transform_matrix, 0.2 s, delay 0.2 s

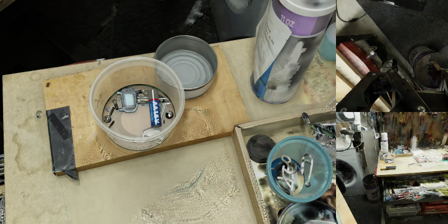R 402 134 148, -14 -8 -99, -20 98 -5, 48. Camera 828 -185 562, -30 34 -89, 74 67 0
matrix: -0.970 -0.199 -0.137 0.402 -0.191 0.979 -0.076 0.134 0.149 -0.047 -0.988 0.148; gripper: 0.048

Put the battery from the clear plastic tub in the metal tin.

matrix: -0.995 0.026 -0.093 0.455 0.025 0.999 0.021 0.103 0.094 0.019 -0.995 0.145; gripper: 0.021
